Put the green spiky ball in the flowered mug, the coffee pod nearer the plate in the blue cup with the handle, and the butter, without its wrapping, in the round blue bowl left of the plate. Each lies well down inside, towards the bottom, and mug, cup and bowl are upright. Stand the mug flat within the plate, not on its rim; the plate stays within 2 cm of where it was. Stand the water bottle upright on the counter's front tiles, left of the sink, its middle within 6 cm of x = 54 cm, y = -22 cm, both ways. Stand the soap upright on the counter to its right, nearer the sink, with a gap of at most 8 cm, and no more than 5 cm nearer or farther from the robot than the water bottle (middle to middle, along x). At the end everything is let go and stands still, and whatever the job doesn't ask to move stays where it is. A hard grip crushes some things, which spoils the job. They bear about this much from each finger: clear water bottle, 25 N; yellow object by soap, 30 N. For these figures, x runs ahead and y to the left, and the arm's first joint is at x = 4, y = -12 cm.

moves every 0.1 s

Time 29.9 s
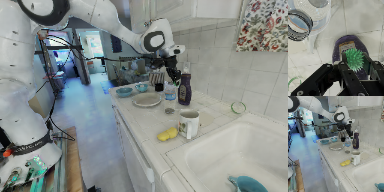C523 R545553423531595509475499597031e419464369

R514465444505505497490
R510475449504503499490
R507482454503502501490
R502489468
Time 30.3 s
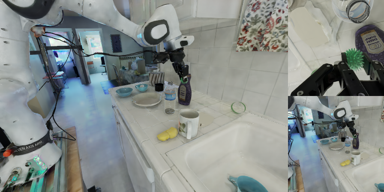C523 R550544406533594509481497598031e417461364

R500492468501500504490
R499493465501501505490
R501493459501501506490
R502492466501500505490
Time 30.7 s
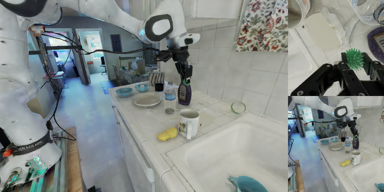C523 R549544395529596507486498599031e416461362

R501495465501500506490
R499499464501500508490
R498502460500501509490
R500502469501500507490
